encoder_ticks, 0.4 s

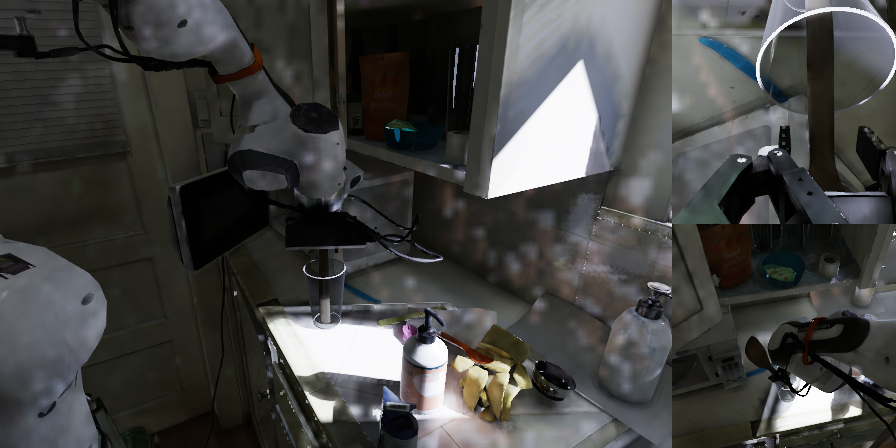R joints 23 1 -6 -143 69 163 -94, 525 146 163, 37 38 -85, -72 70 0, 53. Camera 38 -394 511, 65 66 -38, 71 -71 -3
2305,2060,1974,421,2831,3903,979,53

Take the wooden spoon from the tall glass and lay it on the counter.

2306,2061,1975,427,2839,3903,974,0
